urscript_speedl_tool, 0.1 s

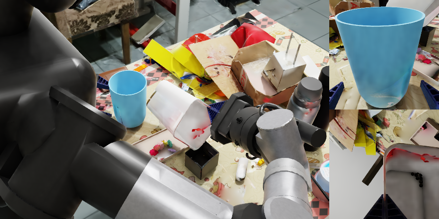R 112 702 701, -30 50 81, -53 62 -58, 3. L -147 806 833, 98 14 -14, -14 0 -99, 103. Camera 875, 0 71 70, 100 0 0

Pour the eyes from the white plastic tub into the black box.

speedl(in_tool([0.015, -0.014, -0.036, 0.22, -0.32, 0.09]), a=5) # right
rq_move(255) # right
speedl(in_tool([0.031, 0.002, -0.043, 0.00, 0.00, 0.00]), a=5) # left
rq_move(1) # left
